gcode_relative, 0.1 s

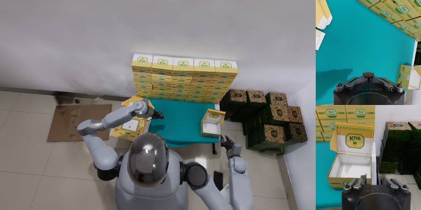R 325 -501 110, 80 -1 -61, -1 -100 0, 29. L 427 -53 112, 17 -57 -81, 19 -78 59, 0. Camera -105 -27 1303, 47 2 -88, 9 -100 2

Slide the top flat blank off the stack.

T1 G91 G1 X0.0 Y0.0 Z0.0 A0.0 B0.0 C0.0 S29.9
T2 G91 G1 X0.5 Y5.7 Z-1.4 A0.5 B0.2 C0.0 S0.0
